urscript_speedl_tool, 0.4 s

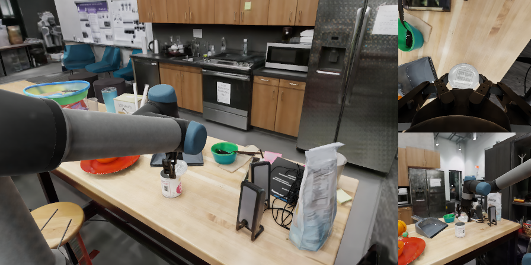R -97 491 747, 5 98 20, -24 21 -95, 76. Camera 611, -2 44 90, 100 4 0

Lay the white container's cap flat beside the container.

speedl(in_tool([0.085, 0.027, 0.126, -0.22, 0.02, 0.06]), a=5)
rq_move(75)
